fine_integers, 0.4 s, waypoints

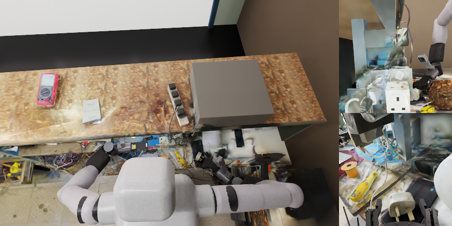R 244 -241 27, 69 67 -28, 65 -74 -15, 70. L 320 24 105, 3 -100 5, -100 -3 -1, 62. Camera -4 -44 1218, 42 -2 -91, -7 -100 0
24435,-24139,2713,-20636,-6477,-14429,6983,32049,2419,10496,11863,-11684,12611,6165

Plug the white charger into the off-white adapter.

25248,-23570,2440,-20605,-6504,-14471,7020,32049,2417,10499,11876,-11694,12610,6199
